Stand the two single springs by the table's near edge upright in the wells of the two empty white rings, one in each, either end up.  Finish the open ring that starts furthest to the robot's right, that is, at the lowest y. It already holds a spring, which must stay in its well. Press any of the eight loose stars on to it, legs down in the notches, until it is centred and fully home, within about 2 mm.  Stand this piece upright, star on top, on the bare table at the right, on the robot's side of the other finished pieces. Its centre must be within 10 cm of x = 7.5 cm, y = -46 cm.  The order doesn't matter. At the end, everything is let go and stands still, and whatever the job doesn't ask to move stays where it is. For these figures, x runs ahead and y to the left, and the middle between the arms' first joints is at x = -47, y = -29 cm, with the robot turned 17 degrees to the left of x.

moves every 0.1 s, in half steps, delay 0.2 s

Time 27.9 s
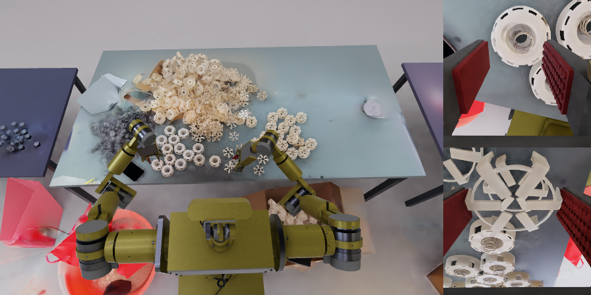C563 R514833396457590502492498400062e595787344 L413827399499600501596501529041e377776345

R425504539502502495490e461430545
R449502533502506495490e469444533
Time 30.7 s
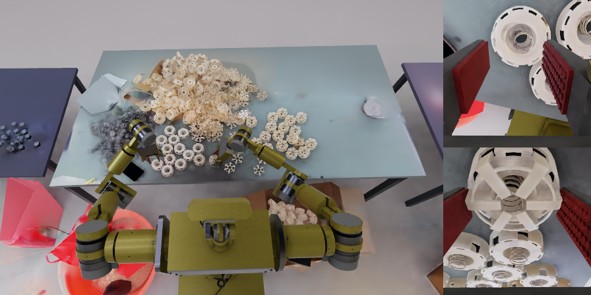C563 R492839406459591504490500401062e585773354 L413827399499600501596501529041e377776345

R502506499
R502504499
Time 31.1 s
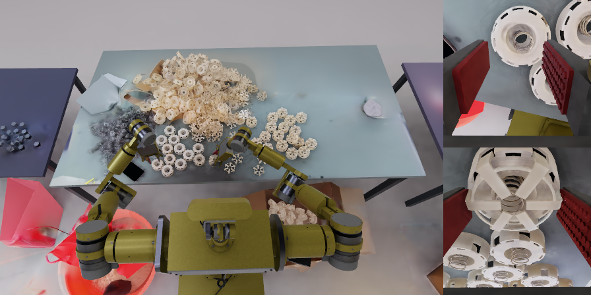C563 R491840406459591505490501401062e585773354 L413827399499600501596501529041e377776345

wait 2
R500490500
R500478500
R500454500
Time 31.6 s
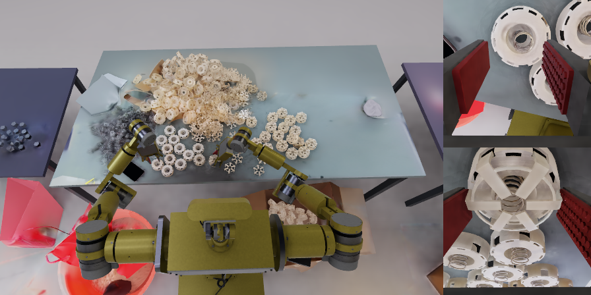C563 R491840406459591505490500401062e585773354 L413827399499600501596501529041e377776345

R498436501
R499460503
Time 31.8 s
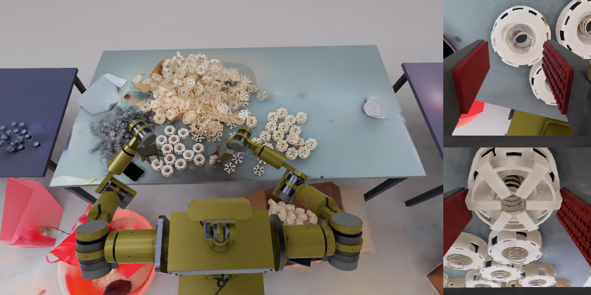C563 R492837405460591504490500400062e585772355 L413827399499600501596501529041e377776345

R499490503
hold
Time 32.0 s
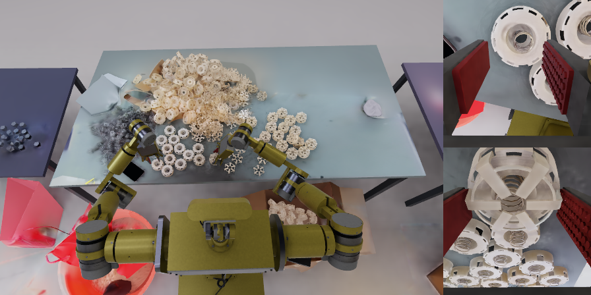C563 R492831406460591504490500400062e585770356 L413827399499600501596501529041e377776345

hold
R508500499e506506498
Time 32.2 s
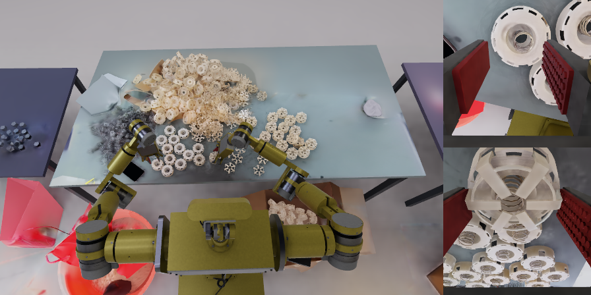C563 R492830406460591505490501400062e585769357 L413827399499600501596501529041e377776345

R535498500498498501490e517516495
R568498506496496502490e534528488
R602500510495496504490e549538481
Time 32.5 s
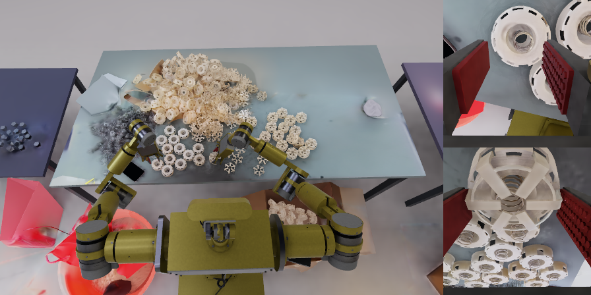C563 R493830406459591504491500400062e586770356 L413827399499600501596501529041e377776345

R633500510493496505490e561546474
R660500507495498504490e566548467
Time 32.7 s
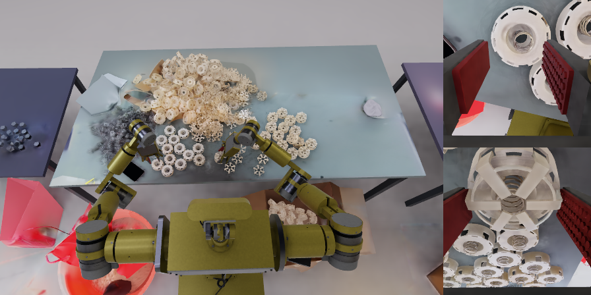C563 R499830406459591502492499400062e588772355 L413827399499600501596501529041e377776345

R679502501499498503490e571550458
R691504494503498501490e572546454
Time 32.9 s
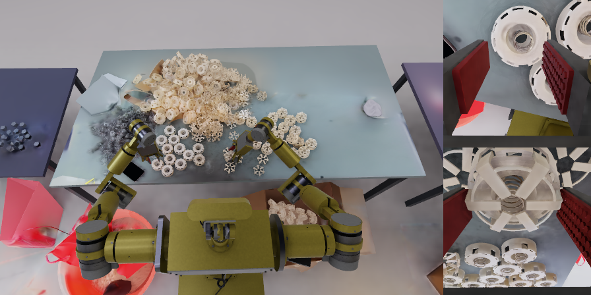C563 R518829407457590499495496400062e597778351 L413827399499600501596501529041e377776345

R688504482503498501490e566540452
R675504472503500497490e558532453
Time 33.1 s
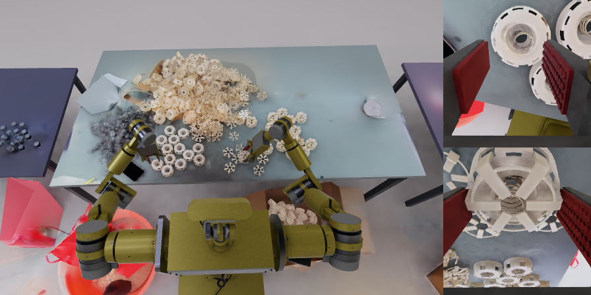C563 R538830407456590498497496400062e604784347 L413827399499600501596501529041e377776345

R650502470505502496490e548526460
R612502471503500497490e534518468
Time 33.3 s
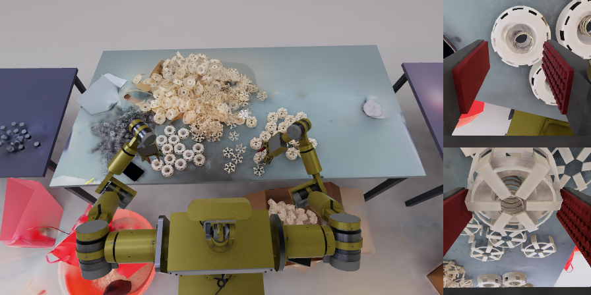C563 R558830404457590499498498400062e611788342 L413827399499600501596501529041e377776345

R566502482e521510482
R525500493e508504492
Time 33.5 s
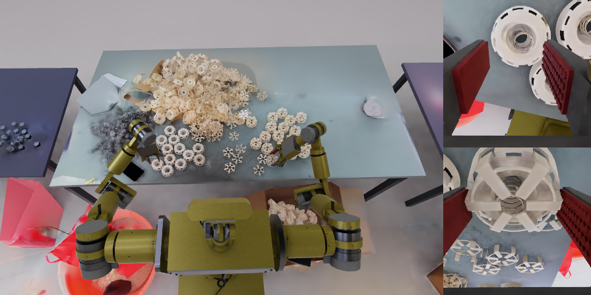C563 R573830401458591500498499400062e616790338 L413827399499600501596501529041e377776345

R504500498
hold
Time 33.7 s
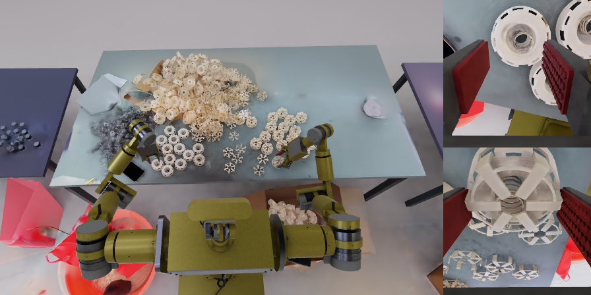C563 R579830399459591500498499400062e617791336 L413827399499600501596501529041e377776345

hold
hold
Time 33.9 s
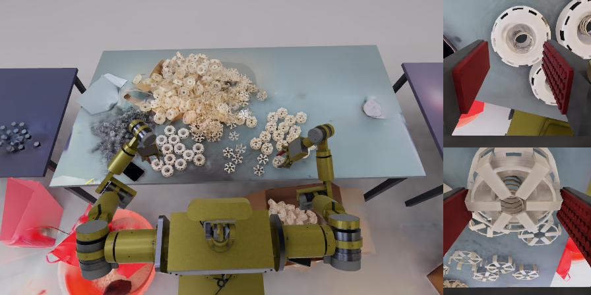C563 R579830399459591500498499400062e618791336 L413827399499600501596501529041e377776345

R500510500
R500516500
R499520498
R502524499
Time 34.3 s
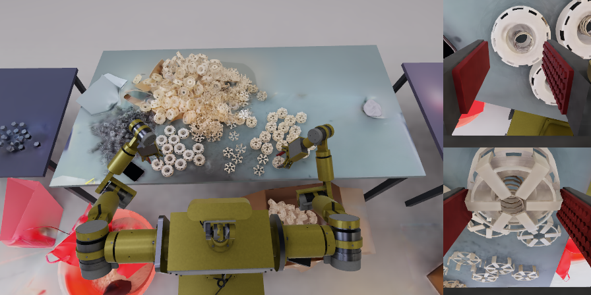C563 R579831399458591500498499400062e618791336 L413827399499600501596501529041e377776345

R502524499
R500522500
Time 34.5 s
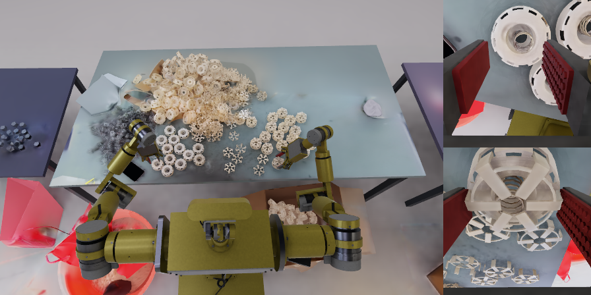C563 R579833399458591500498499400062e618792335 L413827399499600501596501529041e377776345

R500518500
R501516497
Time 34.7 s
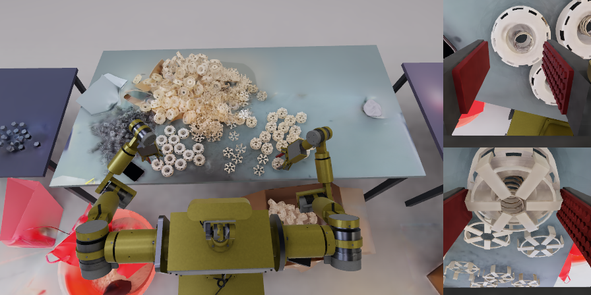C563 R579836399458591500498499400062e618793334 L413827399499600501596501529041e377776345

R501512497
R500508500
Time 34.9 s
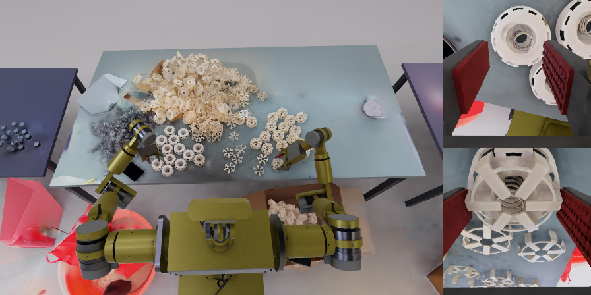C563 R579838399458591500498499400062e618793333 L413827399499600501596501529041e377776345

R500502500502500499516
R500500500502500499516
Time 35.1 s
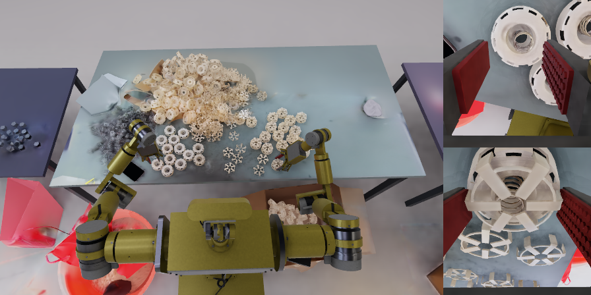C563 R579839399458591500498499400062e618794332 L413827399499600501596501529041e377776345

R500500500500500500515
R500500500500500500508
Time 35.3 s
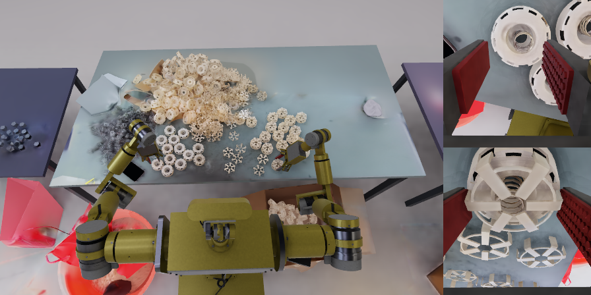C563 R579839399459591501498500400062e618794332 L413827399499600501596501529041e377776345

hold
hold
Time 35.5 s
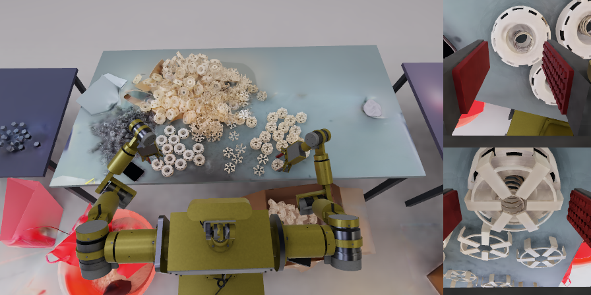C563 R579839399459591501498500400075e618794332 L413827399499600501596501529041e377776345

hold
R504490500
R509478500
R518460501
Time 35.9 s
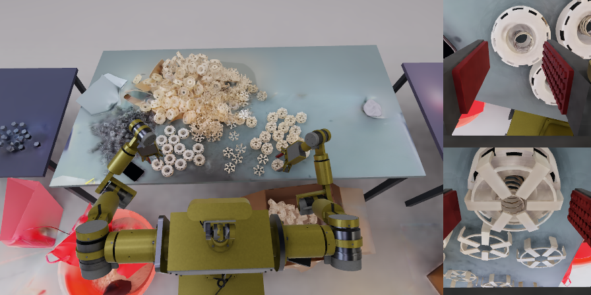C563 R579839399459591501498500400075e618794332 L413827399499600501596501529041e377776345

R526444500
R529438501
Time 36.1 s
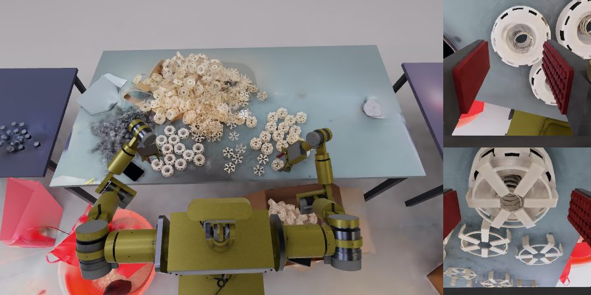C563 R580837398459591500498500400075e619793333 L413827399499600501596501529041e377776345

R528438503
R515464504
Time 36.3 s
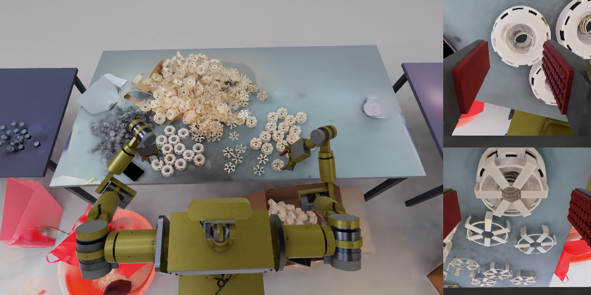C563 R583830398459591500498499400075e620791335 L413827399499600501596501529041e377776345

R503492503
hold
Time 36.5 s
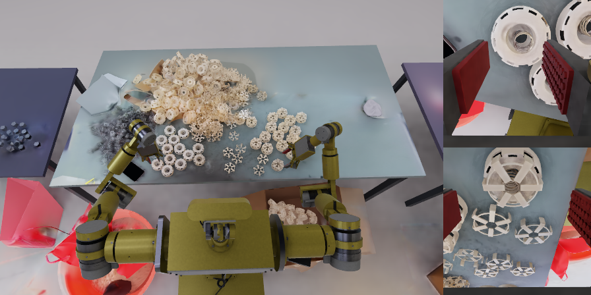C563 R586824398459591500498500400075e621789338 L413827399499600501596501529041e377776345

hold
hold
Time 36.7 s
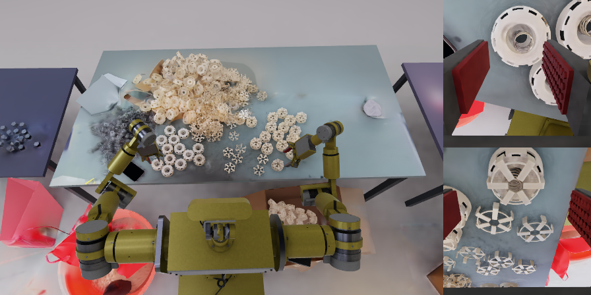C563 R586824399459591501498500400075e621788338 L413827399499600501596501529041e377776345

hold
hold
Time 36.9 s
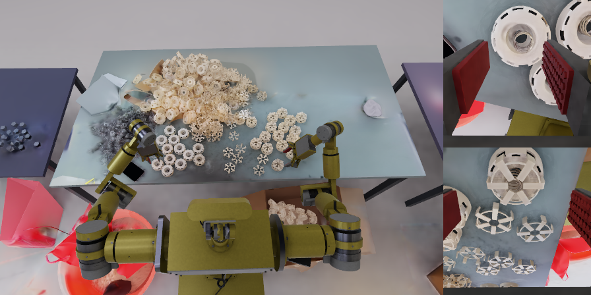C563 R586824399459591501498500400075e621788338 L413827399499600501596501529041e377776345

hold
hold
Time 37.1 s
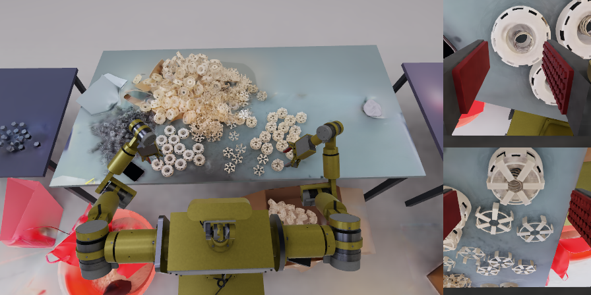C563 R586824399459591501498500400075e621788338 L413827399499600501596501529041e377776345

hold
hold
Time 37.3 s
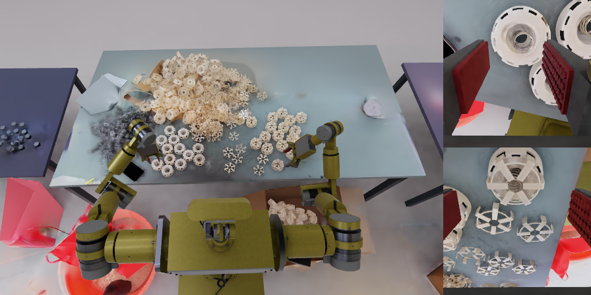C563 R586824399459591501498500400075e621788338 L413827399499600501596501529041e377776345

hold
hold
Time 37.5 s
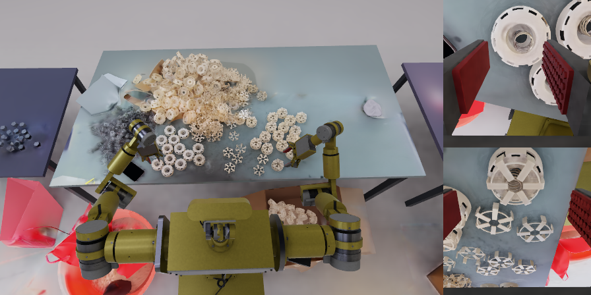C563 R586824399459591501498500400075e621788338 L413827399499600501596501529041e377776345

hold
hold
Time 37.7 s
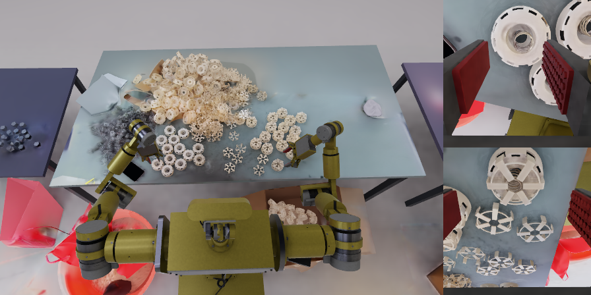C563 R586824399459591501498500400075e621788338 L413827399499600501596501529041e377776345

done
